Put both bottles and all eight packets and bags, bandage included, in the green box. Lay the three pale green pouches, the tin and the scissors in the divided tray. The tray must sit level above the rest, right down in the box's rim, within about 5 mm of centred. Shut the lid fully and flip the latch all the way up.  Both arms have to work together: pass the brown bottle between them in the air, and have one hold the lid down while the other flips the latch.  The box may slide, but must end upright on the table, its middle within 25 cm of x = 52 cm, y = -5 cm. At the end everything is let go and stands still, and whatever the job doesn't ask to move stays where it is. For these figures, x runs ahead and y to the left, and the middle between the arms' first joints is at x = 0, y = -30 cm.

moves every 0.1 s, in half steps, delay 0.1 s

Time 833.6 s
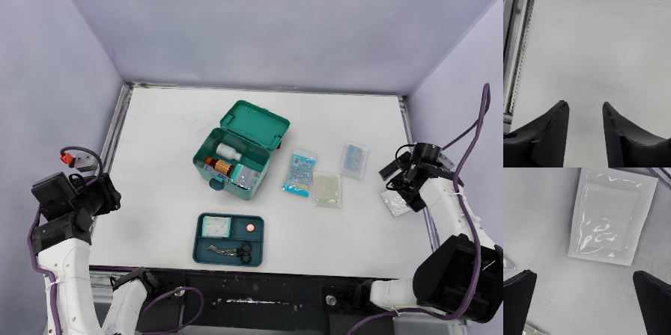C567 R621698313543587523552497415091 L403675304486573567598500520033

R557526513504514500500 L494496506
R551522517504512500500 L498496502
R543518520504510500500
R537516524504506500500
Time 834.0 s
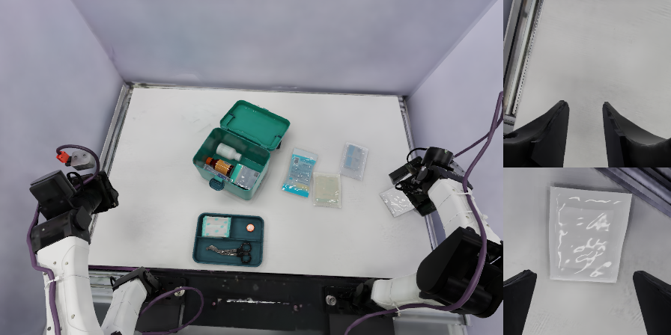C567 R629701311544588519545496411091 L401674305484572568597500523033

R534512526506506498500 L504502498
R532512526506504498500 L502502498
R523510525
R519510525
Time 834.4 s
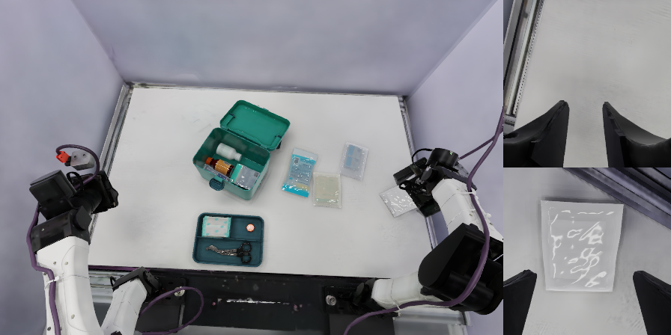C567 R632702311545588518542497409091 L401674305484572568597500523033

R515508525
R514508527
R513508525
R513508525
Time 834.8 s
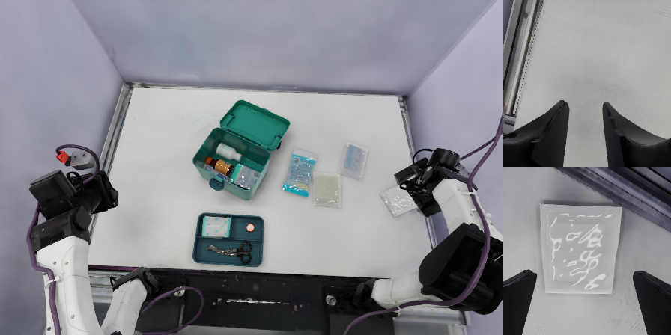C567 R633702311545587518542497409091 L401674305484572568597500523033

R511508521
R507504514
R504500508
R502498504
